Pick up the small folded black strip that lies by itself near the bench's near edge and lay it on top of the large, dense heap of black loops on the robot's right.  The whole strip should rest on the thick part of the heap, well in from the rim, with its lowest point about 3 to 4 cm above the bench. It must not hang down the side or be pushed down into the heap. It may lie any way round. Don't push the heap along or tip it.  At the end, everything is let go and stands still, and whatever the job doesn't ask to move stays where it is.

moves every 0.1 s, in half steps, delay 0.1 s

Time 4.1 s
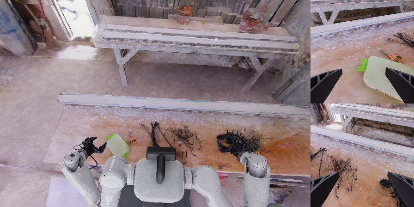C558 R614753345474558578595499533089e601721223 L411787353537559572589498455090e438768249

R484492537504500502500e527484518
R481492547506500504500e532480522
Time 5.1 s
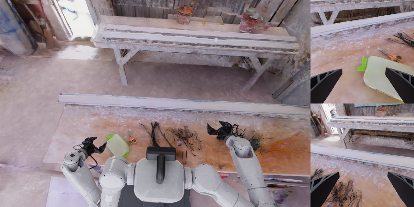C558 R601752372475550583597508524089e620711241 L411787353537559572589498455090e438768249

R444552538485512515500e537486570
R442564526481514515500e533490574
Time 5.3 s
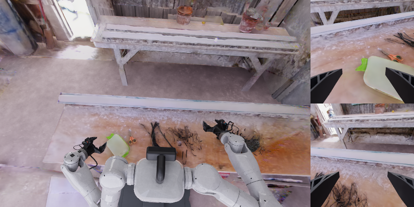C558 R596757377477552582597514519089e624709248 L411787353537559572589498455090e438768249

R439574512477512514500e529496576
R436586498471512512500e525500579
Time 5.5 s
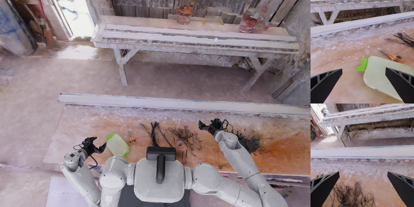C558 R591764380479557580597520511089e627708255 L411787353537559572589498455090e438768249

R437592484466514508500e521506581
R436596468462512506500e515510579
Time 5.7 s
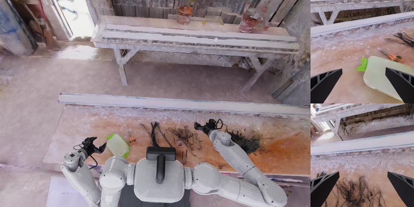C558 R585773379481565574597525503089e630708263 L411787353537559572589498455090e438768249

R435596452460510505500e511514577
R438594438458510501500e507518576
